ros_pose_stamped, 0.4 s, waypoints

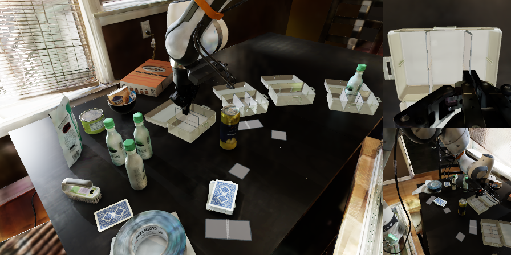R 643 -49 90, 0 3 -100, 4 100 3, 5. Camera 195 495 546, 49 -63 -60, -80 -60 -3
pose: {position: {x: 0.6433, y: -0.0495, z: 0.0902}, orientation: {x: 0.018, y: 1.000, z: 0.015, w: 0.001}}
gripper: {position: 0.0048}

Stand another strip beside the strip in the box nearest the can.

pose: {position: {x: 0.6471, y: -0.0500, z: 0.0788}, orientation: {x: 0.016, y: 1.000, z: 0.015, w: 0.003}}
gripper: {position: 0.0000}
